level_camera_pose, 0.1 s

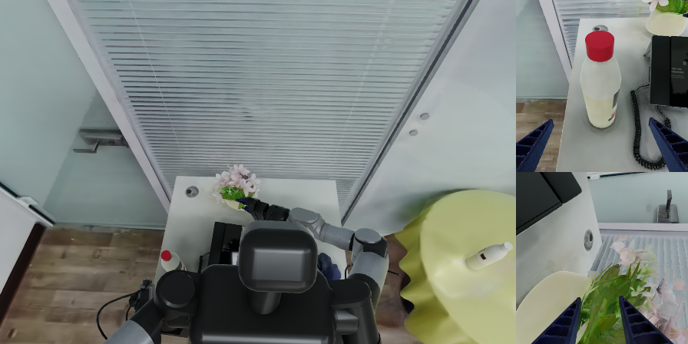R -67 1137 589, -84 35 41, -31 -94 16, 41. L -318 1088 250, 2 50 87, 100 0 -2, 102. Camera 1278, 1 83 55, 100 -1 0
R483784397416535541469406516041 L421772312502550587600500498102

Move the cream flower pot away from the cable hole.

R494784397416535541469406516017 L421772312502550587600500498103
